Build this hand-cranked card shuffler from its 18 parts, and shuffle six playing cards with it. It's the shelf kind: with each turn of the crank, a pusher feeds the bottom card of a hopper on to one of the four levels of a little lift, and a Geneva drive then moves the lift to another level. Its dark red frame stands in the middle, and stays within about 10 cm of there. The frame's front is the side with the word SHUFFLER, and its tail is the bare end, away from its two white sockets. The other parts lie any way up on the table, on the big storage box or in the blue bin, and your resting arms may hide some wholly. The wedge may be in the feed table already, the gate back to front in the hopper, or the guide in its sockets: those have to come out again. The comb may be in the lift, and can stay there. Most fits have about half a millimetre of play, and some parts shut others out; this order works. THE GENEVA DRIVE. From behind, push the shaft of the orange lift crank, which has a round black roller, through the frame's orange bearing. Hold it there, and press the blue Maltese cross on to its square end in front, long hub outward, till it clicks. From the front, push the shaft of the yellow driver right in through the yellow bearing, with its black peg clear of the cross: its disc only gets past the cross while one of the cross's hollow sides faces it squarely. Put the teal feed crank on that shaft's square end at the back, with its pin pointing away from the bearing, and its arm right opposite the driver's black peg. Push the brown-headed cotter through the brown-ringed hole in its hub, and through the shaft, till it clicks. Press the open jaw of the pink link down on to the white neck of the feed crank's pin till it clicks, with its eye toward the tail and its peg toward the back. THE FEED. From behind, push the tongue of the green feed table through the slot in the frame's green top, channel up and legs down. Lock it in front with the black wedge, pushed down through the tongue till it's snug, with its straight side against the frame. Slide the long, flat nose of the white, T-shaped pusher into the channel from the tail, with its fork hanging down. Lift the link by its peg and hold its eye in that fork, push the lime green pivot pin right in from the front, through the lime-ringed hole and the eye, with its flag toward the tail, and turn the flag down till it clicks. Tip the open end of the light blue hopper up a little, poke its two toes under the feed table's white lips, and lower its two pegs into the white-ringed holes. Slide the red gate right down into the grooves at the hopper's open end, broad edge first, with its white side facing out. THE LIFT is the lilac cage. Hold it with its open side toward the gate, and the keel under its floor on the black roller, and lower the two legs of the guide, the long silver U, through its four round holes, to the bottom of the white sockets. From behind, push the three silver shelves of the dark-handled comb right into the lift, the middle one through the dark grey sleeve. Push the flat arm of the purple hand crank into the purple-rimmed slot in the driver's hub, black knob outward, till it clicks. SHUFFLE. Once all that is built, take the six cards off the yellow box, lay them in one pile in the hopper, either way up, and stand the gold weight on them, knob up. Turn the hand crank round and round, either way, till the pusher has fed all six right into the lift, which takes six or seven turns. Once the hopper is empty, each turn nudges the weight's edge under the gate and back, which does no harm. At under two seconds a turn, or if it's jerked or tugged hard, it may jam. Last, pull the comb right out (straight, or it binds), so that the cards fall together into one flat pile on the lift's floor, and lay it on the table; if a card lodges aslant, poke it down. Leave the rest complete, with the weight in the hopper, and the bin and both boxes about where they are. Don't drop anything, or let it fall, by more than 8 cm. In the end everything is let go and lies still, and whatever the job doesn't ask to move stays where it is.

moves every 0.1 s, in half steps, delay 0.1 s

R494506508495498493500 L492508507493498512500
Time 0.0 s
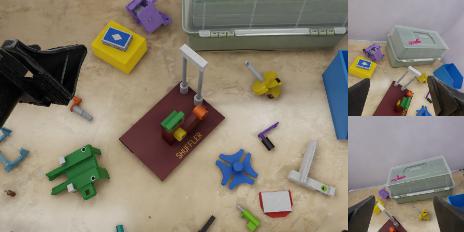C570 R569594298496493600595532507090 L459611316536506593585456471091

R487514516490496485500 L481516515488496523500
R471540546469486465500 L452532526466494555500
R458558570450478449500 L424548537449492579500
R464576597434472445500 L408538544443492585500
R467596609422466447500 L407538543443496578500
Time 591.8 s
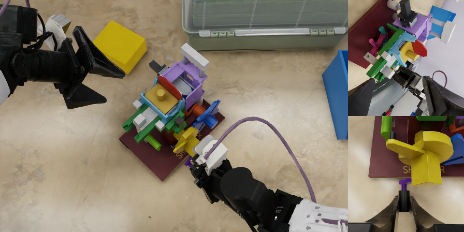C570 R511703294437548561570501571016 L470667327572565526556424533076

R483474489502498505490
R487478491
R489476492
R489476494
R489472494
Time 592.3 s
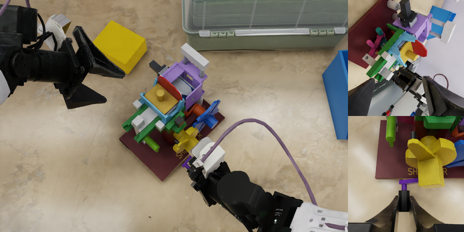C570 R510701292437547561570501572016 L470667327572565526556424533076

R489472494
R491470495
R490470497
R492476498
R493476501
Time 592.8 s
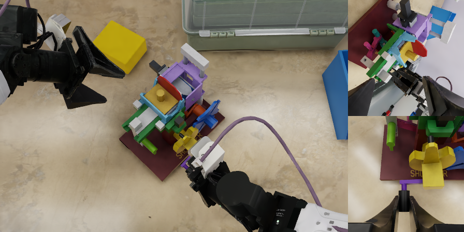C570 R509697291436547561570501572016 L470667327572565526556424533076

R495476502
R496472503
R498470504
R498470504
R500472504
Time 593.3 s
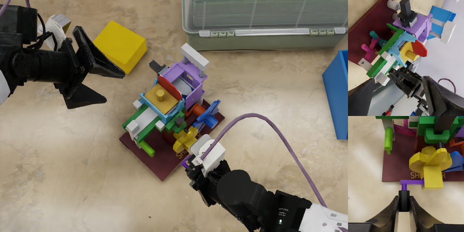C570 R509694291436547561570502572016 L470667327572565526556424533076

R499480502
R500480504
R502482505
R502480508
R504478509500496500490
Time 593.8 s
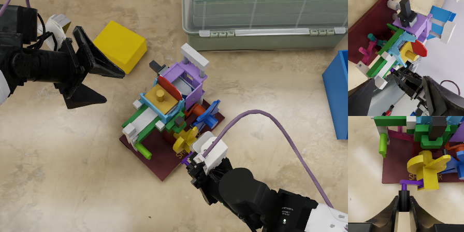C570 R509691292436546562570502571016 L470667327572565526556424533076

R504478509
R506480510
R503486506
R505488507
R507490508501494498490
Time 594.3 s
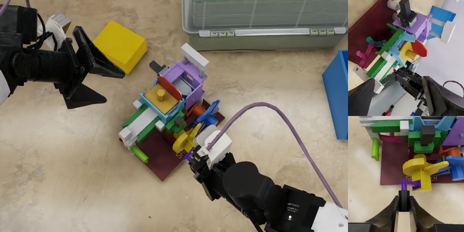C570 R511688293437546562571503570016 L470667327572565526556424533076

R509488509501494498490
R510488510501494498490
R513488514503494499490
R512490511501492498490
R510494510501492498490
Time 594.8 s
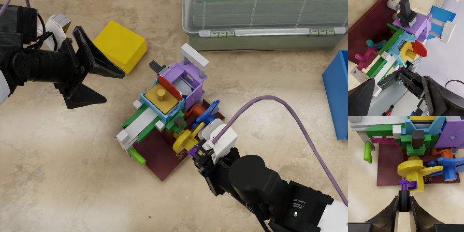C570 R513686295438546563572503569016 L470667327572565526556424533076

R510496510502492496490
R512498511502492496490
R514498512502492496490
R515498515502492496490
R513500514502492496490
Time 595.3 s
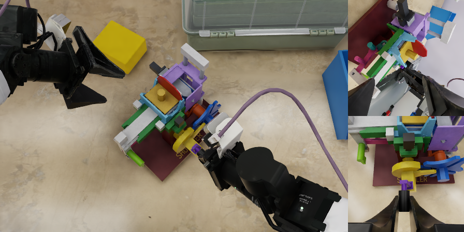C570 R515684298438546563572503569016 L470667327572565526556424533076

R510504510501490498490
R510506507501490498490
R510508507499492497490
R510510507501492498490
R511510508501492498490
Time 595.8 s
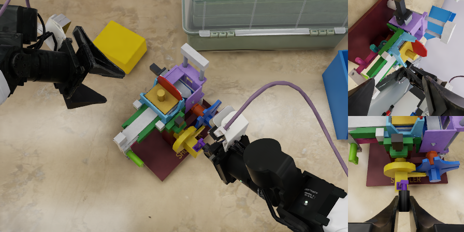C570 R518684301438547563572502569016 L470667327572565526556424533076

R513512509501492498490
R511510508501492498490
R510514507501492498490
R510516507501494498490
R511520508501494498490
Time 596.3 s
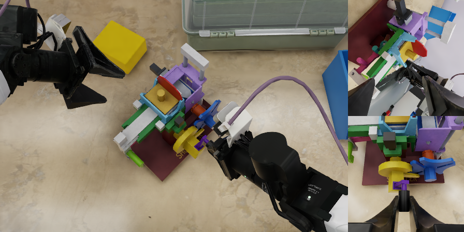C570 R520685302438548562571503570016 L470667327572565526556424533076

R512524511
R514528512
R517530511
R513528509
R512530507503494499490
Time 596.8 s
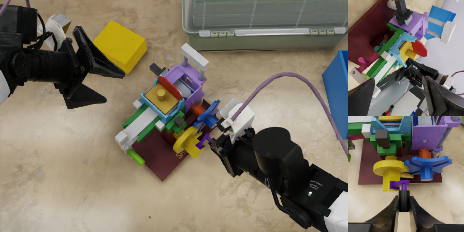C570 R521686304437548561571503570016 L470667327572565526556424533076

R511532506
R511536506
R509536505
R510538503
R511538501501494498490
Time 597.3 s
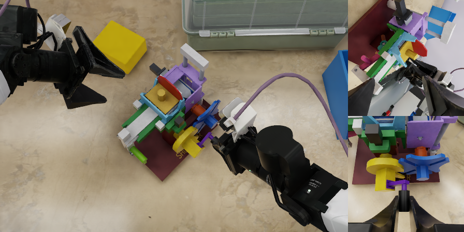C570 R523689306438548562571503570016 L470667327572565526556424533076

R507532499500494500490
R505534498500494500490
R505536496500494500490
R503538495500494500490
R501536494499492502490
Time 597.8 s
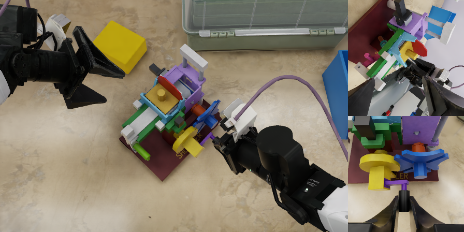C570 R524692307438549562571502570016 L470667327572565526556424533076

R501536494499492502490
R500536491499492502490
R500532491499492502490
R498530490499492502490
R495530488499492502490
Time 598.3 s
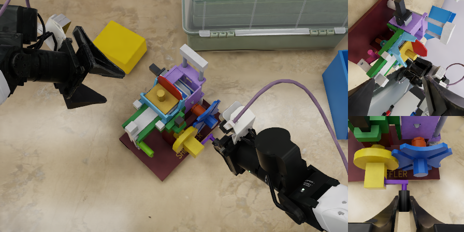C570 R524696307438549562571502570016 L470667327572565526556424533076

R494532486501492503490
R494532486501492503490
R494532486501494503490
R494532486501494503490
R496526486
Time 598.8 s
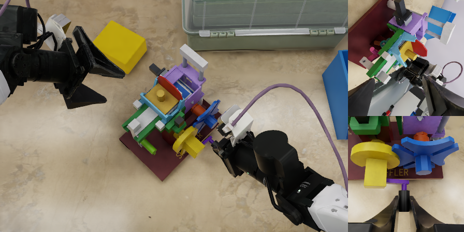C570 R523699306438549561570502571016 L470667327572565526556424533076

R494524486
R493522483
R490526481
R488524480
R486524479497496505490
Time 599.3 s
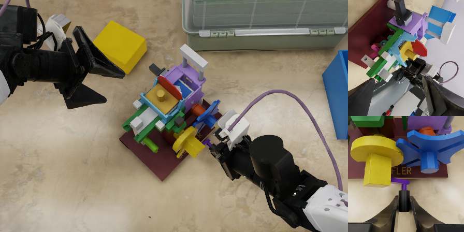C570 R522702305438549561570501571017 L470667327572565526556424533076

R488522480499496506490
R486520479499496506490
R484516478499498506490
R484514478499498506490
R484512478499498506490
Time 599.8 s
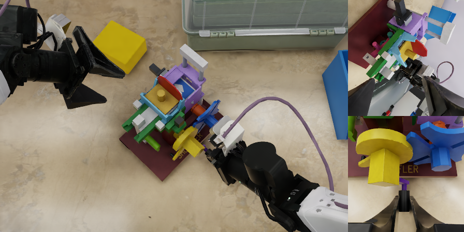C570 R520705303437549561570501572016 L470667327572565526556424533076

R483512477501496507490
R483512477501496507490
R485508481501494507490
R485506481498496508490
R484504478498494508490
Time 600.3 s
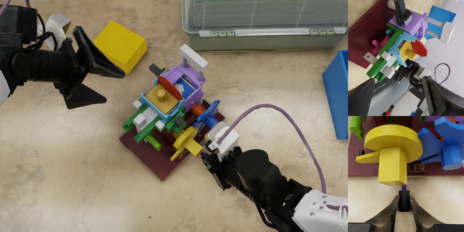C570 R518706301438549562570500571016 L470667327572565526556424533076

R479502475498494508490
R477502472498492508490
R477500472498492508490
R476500473498492508490
R478500477501492507490
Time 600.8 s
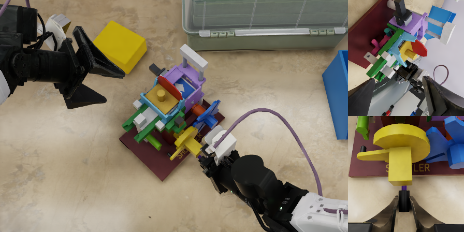C570 R516706299439549562571500570017 L470667327572565526556424533076

R478496477501492507490
R477494479501492507490
R477490479498494508490
R477488479498494508490
R477486479498494508490
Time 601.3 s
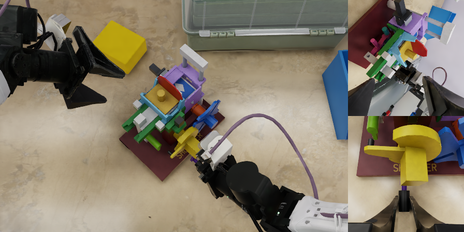C570 R514706297438548562571500570017 L470667327572565526556424533076

R476484478499494506490
R480486482499494506490
R482484483499494506490
R483484484499494506490
R482480483500494504490
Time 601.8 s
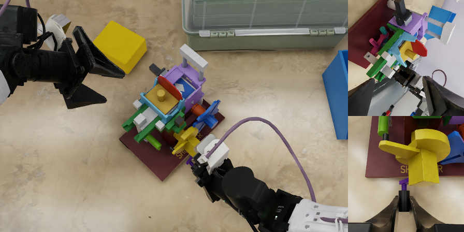C570 R512704295437547562571501571017 L470667327572565526556424533076

R482478483500496504490
R483476484
R486480488
R490480490
R492482489497498501490
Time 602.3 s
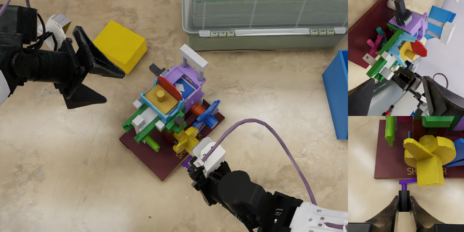C570 R510701293437547561570501571017 L470667327572565526556424533076

R493484492
R495488493
R496496495
R497496496
R497496496
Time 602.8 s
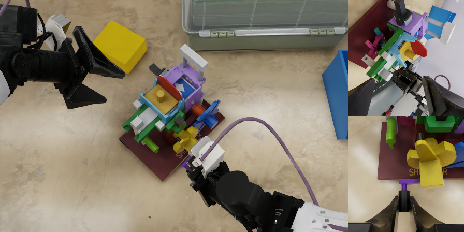C570 R509700292437548561570501571017 L470667327572565526556424533076

R497496496
R497498496
R497498496
hold
hold
hold
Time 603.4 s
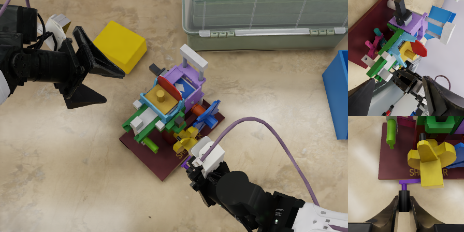C570 R509699292437547561570502571017 L470667327572565526556424533076

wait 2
R496496498
R495490497501498503490
R493484496
R493484496
R494484499
R496482500
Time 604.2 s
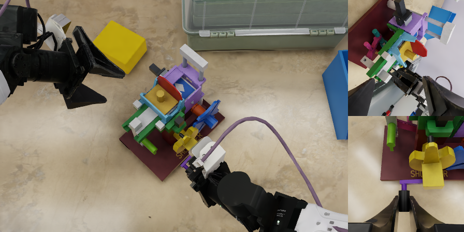C570 R509697291436546561570502572017 L470667327572565526556424533076

R496480500
R496478500502500501490
R496478503
R496480503
R496482503
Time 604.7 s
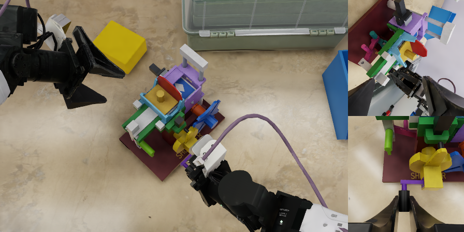C570 R509694291435546561570502572017 L470667327572565526556424533076

R500482504
R502482505
R503480506
R502480508
R502480508
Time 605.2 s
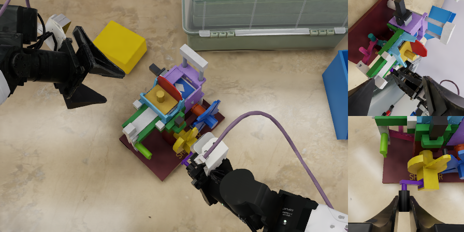C570 R509691292436546562570502571017 L470667327572565526556424533076

R502482508
R501486507
R502486508501498498490
R504488509
R505486512
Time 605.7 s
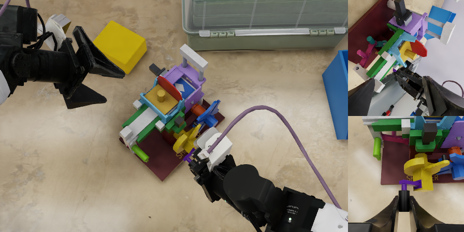C570 R511688293437546563571503570017 L470667327572565526556424533076

R507486513
R506486514
R508486515504496497490
R508486515504498497490
R506488514505498496490
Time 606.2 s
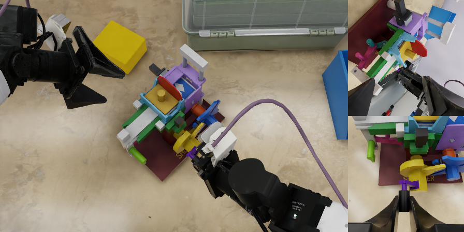C570 R512686294437546563572503570017 L470667327572565526556424533076

R509488516505498496490
R513490518505498496490
R516490522505500496490
R516492522505500496490
R517494523506502494490
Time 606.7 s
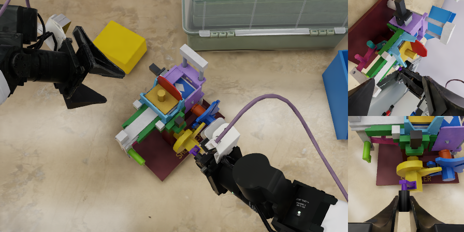C570 R514685296437546562571503570017 L470667327572565526556424533076

R521494525506504494490
R522496527506504492490
R525496529506506492490
R526498528506506492490
R526502528505504491490
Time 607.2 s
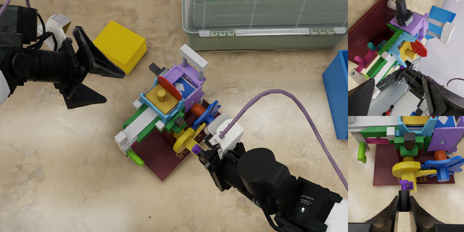C570 R515685297437546562571503570016 L470667327572565526556424533076

R527506526503504490490
R529510527503502490490
R530512525501504489490
R532516526501504489490
R531518523501504489490
